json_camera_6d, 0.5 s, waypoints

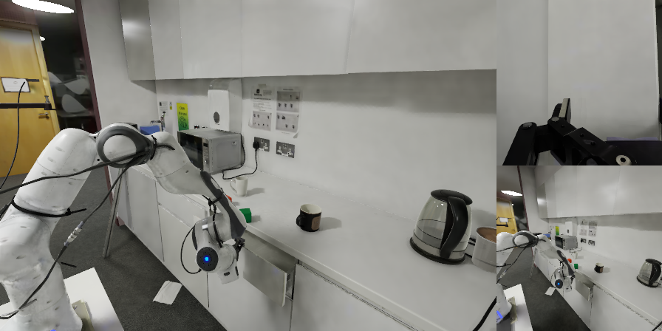R -45 383 1039, 23 30 92, 44 -88 18, 87. Camera 578, 1 -95 -30
{"arm": {"position": [-0.045, 0.383, 1.039], "rotation": [-0.866, -0.367, 0.340, 0.441, -0.880, 0.175], "gripper": 0.087}}

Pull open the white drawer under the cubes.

{"arm": {"position": [-0.128, 0.410, 0.964], "rotation": [-0.811, -0.446, 0.379, 0.573, -0.736, 0.360], "gripper": 0.087}}
